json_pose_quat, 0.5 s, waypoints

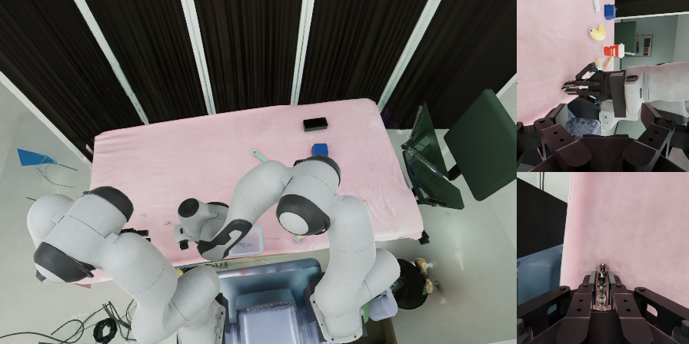R 239 211 25, -10 -1 -99, 98 16 -10, 11. L 256 403 166, 5 -97 -25, 0 -25 97, 85. Camera -114 18 1243, 48 -3 -88, -11 -99 -2
{"right": {"position": [0.239, 0.211, 0.025], "rotation": [0.034, -0.645, -0.762, 0.039], "gripper": 0.011}, "left": {"position": [0.256, 0.403, 0.166], "rotation": [0.614, 0.789, 0.017, 0.021], "gripper": 0.085}}

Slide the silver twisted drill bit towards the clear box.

{"right": {"position": [0.233, 0.211, 0.023], "rotation": [0.038, -0.645, -0.761, 0.048], "gripper": 0.030}}
